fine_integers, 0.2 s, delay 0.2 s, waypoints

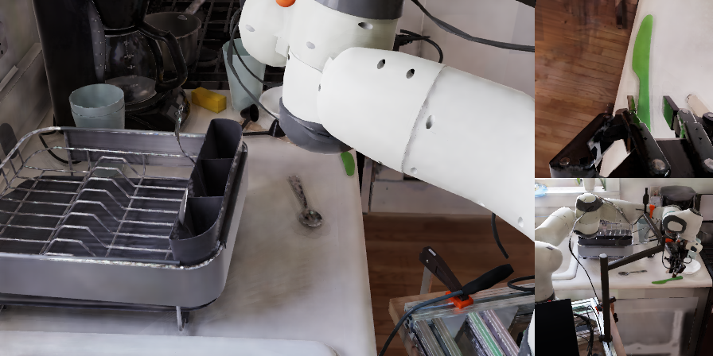R 653 62 39, -24 0 -97, 2 100 0, 36. Camera -437 420 669, 82 -17 -55, -20 -98 0
65271,6155,3948,-304,-29009,17,3615

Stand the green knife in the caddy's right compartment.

65404,6186,3990,-239,-29015,11,3629
